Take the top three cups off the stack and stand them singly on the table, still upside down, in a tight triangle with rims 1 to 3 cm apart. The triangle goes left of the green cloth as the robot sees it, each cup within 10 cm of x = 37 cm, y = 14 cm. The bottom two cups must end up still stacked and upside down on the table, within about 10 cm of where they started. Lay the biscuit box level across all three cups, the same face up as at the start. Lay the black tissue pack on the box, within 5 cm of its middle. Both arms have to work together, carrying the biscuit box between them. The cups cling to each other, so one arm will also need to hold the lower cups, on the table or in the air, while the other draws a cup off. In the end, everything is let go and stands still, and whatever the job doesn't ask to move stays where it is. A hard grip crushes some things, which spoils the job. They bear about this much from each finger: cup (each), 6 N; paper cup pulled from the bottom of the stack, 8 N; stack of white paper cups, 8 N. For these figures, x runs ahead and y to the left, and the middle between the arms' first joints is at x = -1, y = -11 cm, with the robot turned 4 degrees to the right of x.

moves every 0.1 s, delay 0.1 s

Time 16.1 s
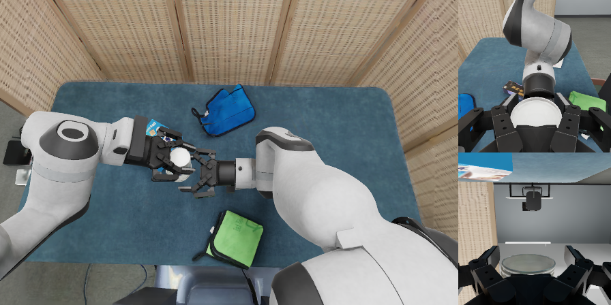C570 R465675300400500501499500400085e539574236 L479652301586551500500499400050e430551203

L500513499
L500512500
L500512500
L500509500
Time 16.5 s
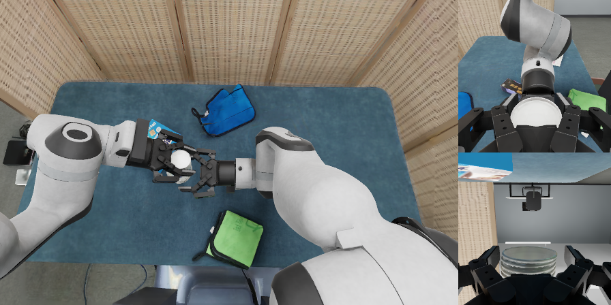C570 R465675300400500501499500400085e539574236 L479655301586550499499499400050e430552206

L501506500
L501504500
L501502500
L500502500
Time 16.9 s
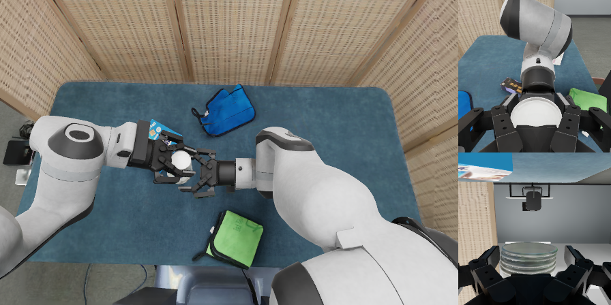C570 R465675300400500501499500400085e539574236 L479657301586550499499499400050e431552207

L500502500
L500502499
L501502498
L500502498
L500501498
